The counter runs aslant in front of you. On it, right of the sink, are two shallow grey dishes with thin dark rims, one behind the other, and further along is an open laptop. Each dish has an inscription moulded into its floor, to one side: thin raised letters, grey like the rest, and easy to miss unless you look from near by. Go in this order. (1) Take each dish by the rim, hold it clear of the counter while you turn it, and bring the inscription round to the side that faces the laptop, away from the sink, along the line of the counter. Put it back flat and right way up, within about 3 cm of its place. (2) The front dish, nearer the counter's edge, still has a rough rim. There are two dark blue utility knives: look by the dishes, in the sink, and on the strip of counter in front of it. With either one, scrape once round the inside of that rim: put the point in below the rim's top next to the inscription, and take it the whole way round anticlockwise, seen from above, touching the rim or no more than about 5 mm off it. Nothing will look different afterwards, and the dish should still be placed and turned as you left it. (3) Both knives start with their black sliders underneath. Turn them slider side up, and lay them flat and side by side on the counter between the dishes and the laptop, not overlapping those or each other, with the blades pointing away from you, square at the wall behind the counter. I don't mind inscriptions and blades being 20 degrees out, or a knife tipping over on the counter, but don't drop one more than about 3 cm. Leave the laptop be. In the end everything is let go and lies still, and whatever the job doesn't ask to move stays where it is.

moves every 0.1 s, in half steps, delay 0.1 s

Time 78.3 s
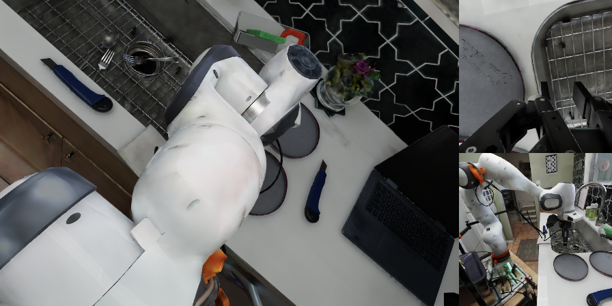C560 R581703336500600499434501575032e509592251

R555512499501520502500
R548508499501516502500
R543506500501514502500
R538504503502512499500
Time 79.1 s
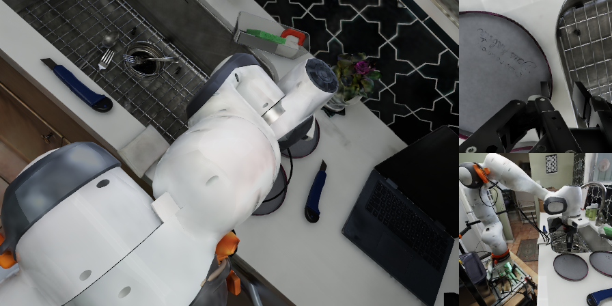C560 R591706333500600499442501582032e511593256

R528502503501510502500
R524500503500508500500
R518500505502506499500
R514498507
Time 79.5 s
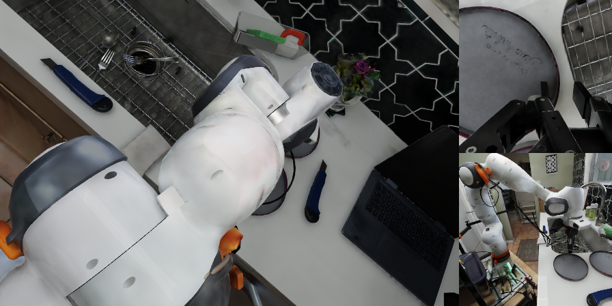C560 R593706333500600499444501583032e512593258

R512496507
R511496505
R511496505
R509498506
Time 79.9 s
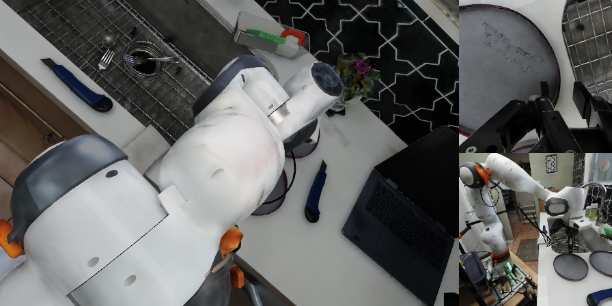C560 R594706333500600500445501584032e512593258

R506498506
R504500502
hold
hold
